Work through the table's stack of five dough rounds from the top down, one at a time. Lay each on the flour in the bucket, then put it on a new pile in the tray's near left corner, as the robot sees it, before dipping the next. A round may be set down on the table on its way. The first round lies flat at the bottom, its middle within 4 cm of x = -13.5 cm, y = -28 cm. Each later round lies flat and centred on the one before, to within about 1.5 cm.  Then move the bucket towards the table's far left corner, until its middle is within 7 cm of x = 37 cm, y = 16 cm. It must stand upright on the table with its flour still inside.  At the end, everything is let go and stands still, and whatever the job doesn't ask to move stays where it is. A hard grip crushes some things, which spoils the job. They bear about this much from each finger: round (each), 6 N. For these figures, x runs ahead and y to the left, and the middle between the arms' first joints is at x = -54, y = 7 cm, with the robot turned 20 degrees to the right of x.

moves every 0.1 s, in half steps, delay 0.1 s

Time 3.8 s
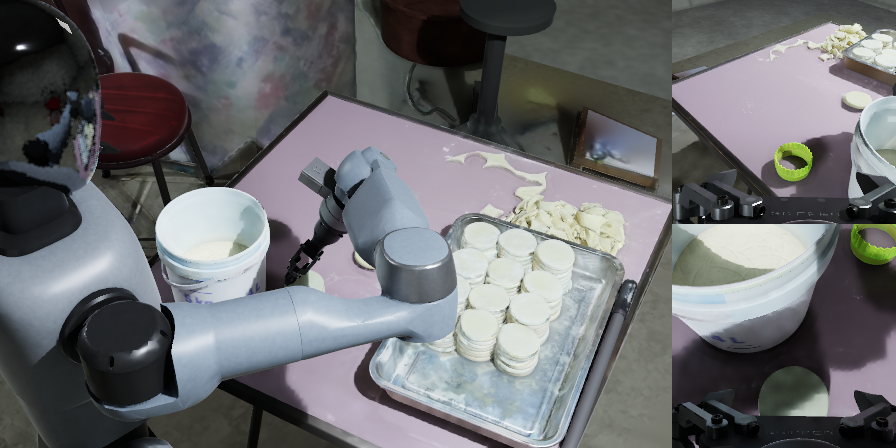C542 R482792544462590522552500586103e524699441 L400750589580557521526500403104e291720498

R500508498500494500480
R500510498500494500486
R500512500500494500500
R500508498
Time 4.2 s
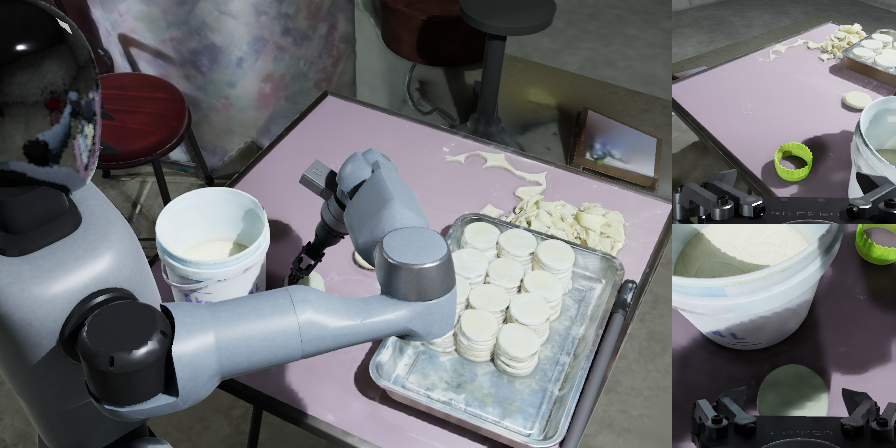C542 R482793544462590521548500587084e524699442 L400750589580557521526500403104e291720498

R500508498500496500500e497490508
R500508498500494500500e497490510
R504508500500494500500
R504508500500494500500
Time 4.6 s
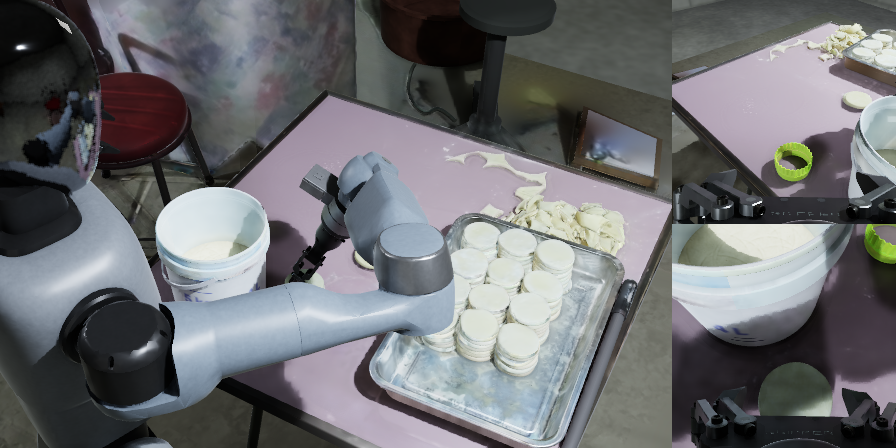C542 R482795543461590520545500589084e524699443 L400750589580557521526500403104e291720498

R504506500
R500508498500496500500
R500510498500494500500
R500512496498492500500
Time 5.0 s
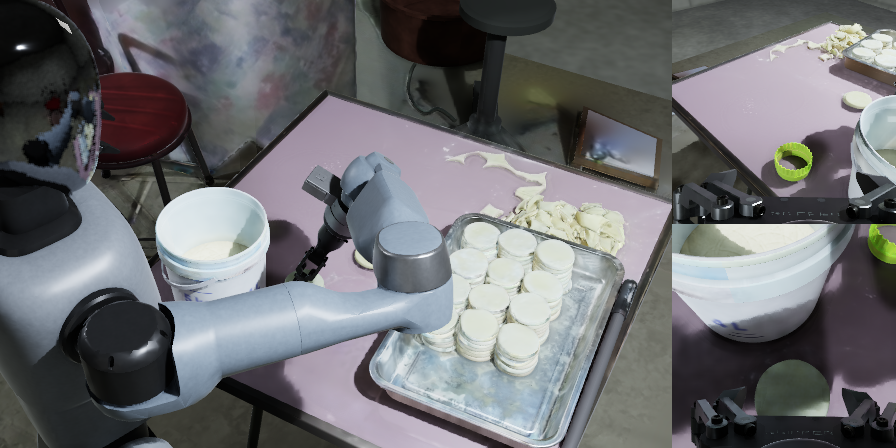C542 R482797544460590519542500591084e523699444 L400750589580557521526500403104e291720498

R500510498500494500500
R500506500
R500508498
R502510500
